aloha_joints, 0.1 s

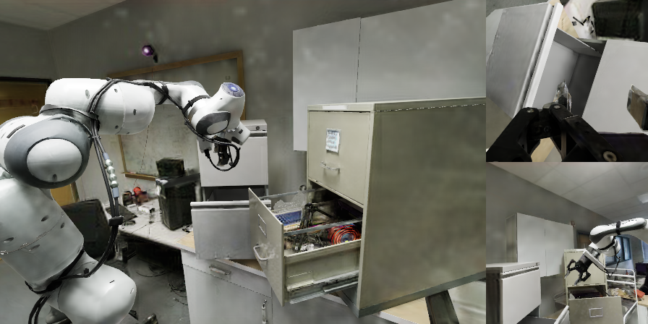R joints 8 -19 -15 -116 35 116 19, 552 40 582, 41 55 -73, 44 59 68, 65. Camera -173 -562 784, 81 54 -23, 55 -84 -5
[0.144, -0.338, -0.270, -2.025, 0.619, 2.030, 0.326, 0.74]

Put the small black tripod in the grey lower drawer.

[0.138, -0.321, -0.267, -2.004, 0.621, 2.017, 0.327, 0.74]
